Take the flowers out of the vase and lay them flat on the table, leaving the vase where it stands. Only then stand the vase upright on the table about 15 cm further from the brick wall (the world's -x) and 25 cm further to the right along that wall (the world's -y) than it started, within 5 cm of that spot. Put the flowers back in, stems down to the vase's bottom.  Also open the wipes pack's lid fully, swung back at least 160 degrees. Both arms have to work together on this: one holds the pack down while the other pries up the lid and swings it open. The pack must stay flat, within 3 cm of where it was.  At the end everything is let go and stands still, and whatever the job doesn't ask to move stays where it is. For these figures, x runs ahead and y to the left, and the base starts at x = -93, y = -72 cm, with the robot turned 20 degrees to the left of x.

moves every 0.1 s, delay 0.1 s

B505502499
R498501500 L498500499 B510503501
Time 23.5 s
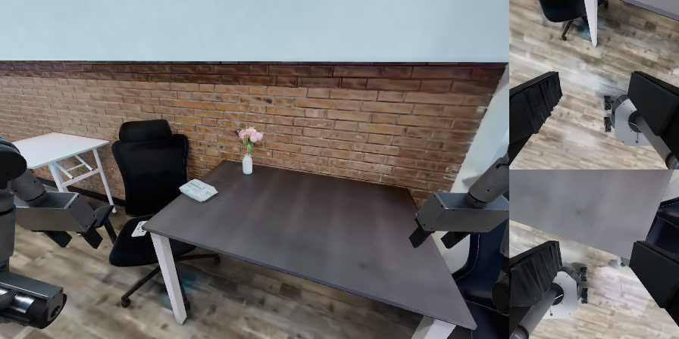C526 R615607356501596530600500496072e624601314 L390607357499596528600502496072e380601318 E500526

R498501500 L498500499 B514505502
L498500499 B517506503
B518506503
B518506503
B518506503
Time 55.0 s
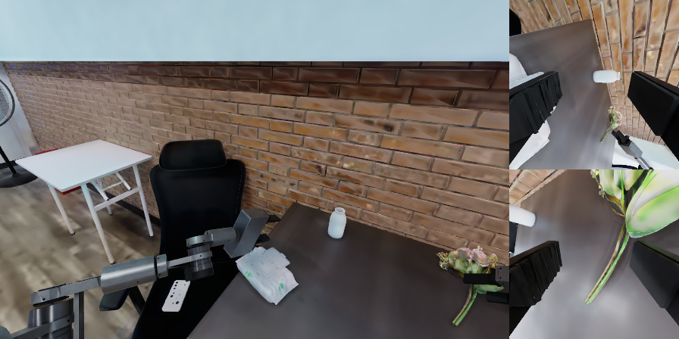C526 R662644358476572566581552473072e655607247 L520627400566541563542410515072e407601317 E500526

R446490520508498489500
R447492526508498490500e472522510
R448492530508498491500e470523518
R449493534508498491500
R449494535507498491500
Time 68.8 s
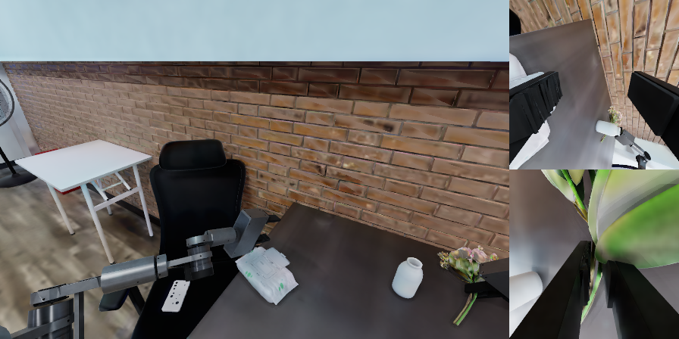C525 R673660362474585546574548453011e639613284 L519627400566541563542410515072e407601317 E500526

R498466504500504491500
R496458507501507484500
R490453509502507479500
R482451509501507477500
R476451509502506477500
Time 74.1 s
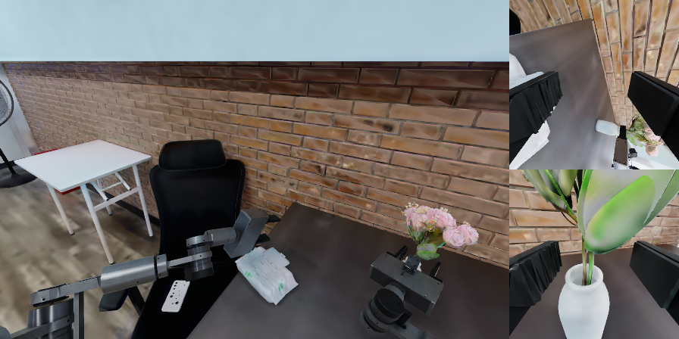C525 R628628367578506562563495422073e623624276 L519627400566541563542410515072e407601317 E500526

R495496492
R489497489
R482497485
R476497481
R472498479
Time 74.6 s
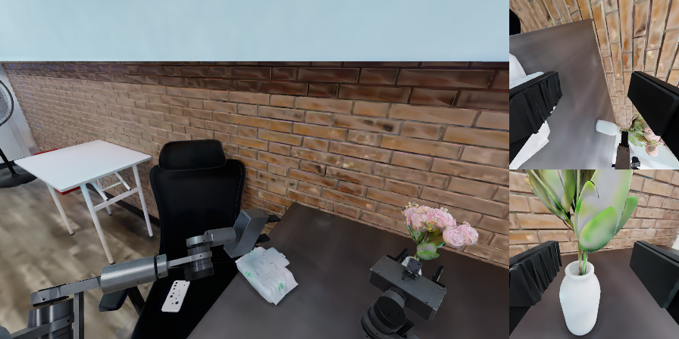C525 R622626360579505562562495422073e620625273 L519627400566541563542410515072e407601317 E500526

R470498477
R478499484
R487500492
R495500496
hold
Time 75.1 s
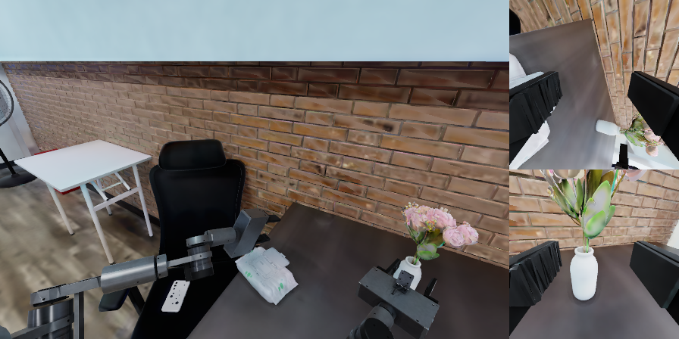C525 R612625352578506562562495422073e613627270 L519627400566541563542410515072e407601317 E500526

hold
hold
hold
hold
hold
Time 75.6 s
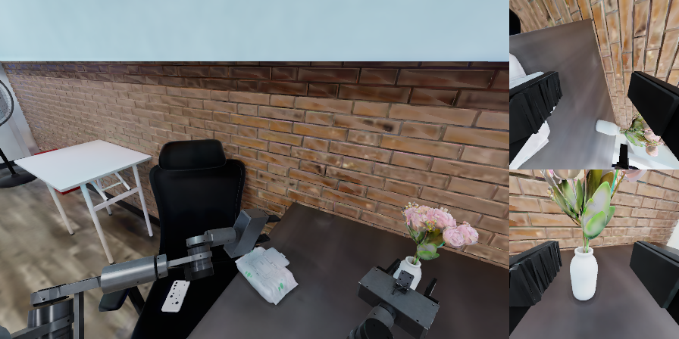C525 R612625352578506562562495422073e613627270 L519627400566541563542410515072e407601317 E500526

hold
hold
hold
hold
hold
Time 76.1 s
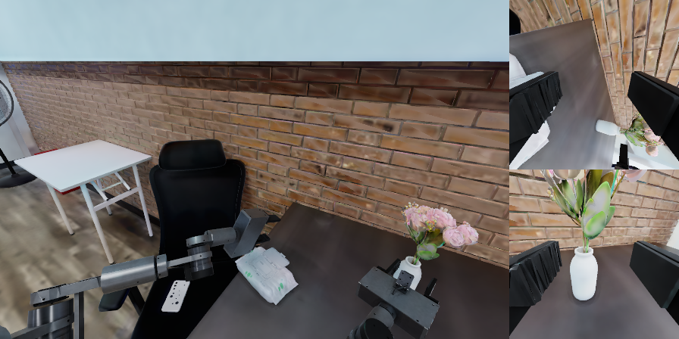C525 R612625352578506562562495422073e613627270 L519627400566541563542410515072e407601317 E500526

hold
hold
hold
hold
hold
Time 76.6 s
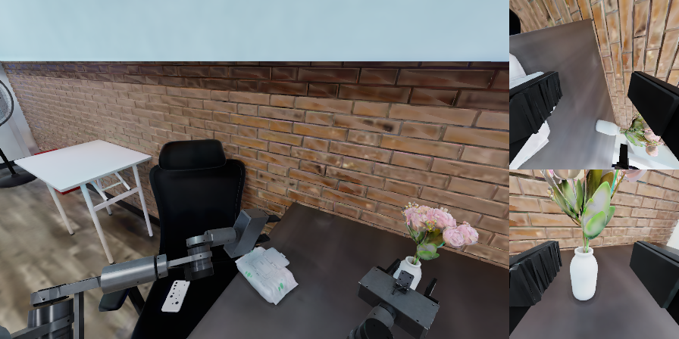C525 R612625352578506562562495422073e613627270 L519627400566541563542410515072e407601317 E500526

done
